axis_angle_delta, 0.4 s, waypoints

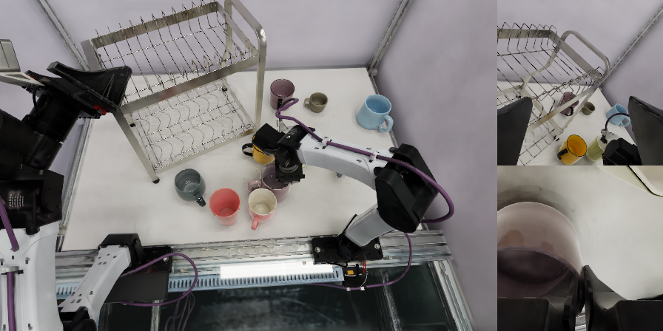R 205 -155 82, 32 -20 -93, -9 -98 18, 6. L 235 221 499, 90 -38 20, -43 -76 50, 91. Camera -155 -4 857, 47 -3 -88, -6 -100 0

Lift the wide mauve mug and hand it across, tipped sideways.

right position: 0.6 0.6 4.0; rotation: 0.64 -0.77 0.00 3.1; gripper: 0.0
left position: 0.0 0.0 0.0
